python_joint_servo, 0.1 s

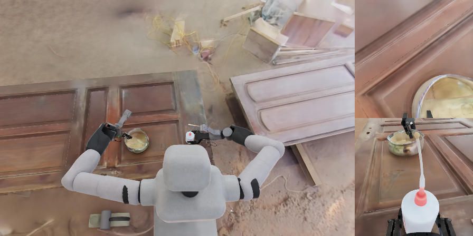R joints 62 45 -112 -73 60 -27 35, 406 -46 46, 11 91 -41, 99 -12 0, 53. L joints -47 70 71 -89 -58 46 -19, 441 367 38, 29 -18 -94, -52 -85 0, 35. Camera -149 48 1359, 47 -1 -88, -4 -100 -1
right.servo_j([1.078, 0.786, -1.949, -1.272, 1.055, -0.477, 0.604])
right.gripper.move(0.053)
left.servo_j([-0.827, 1.228, 1.241, -1.550, -1.015, 0.797, -0.329])
left.gripper.move(0.035)

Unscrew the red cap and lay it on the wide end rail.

right.servo_j([1.098, 0.799, -1.941, -1.321, 1.050, -0.437, 0.589])
right.gripper.move(0.012)
left.servo_j([-0.857, 1.262, 1.223, -1.597, -1.023, 0.844, -0.344])
left.gripper.move(0.036)
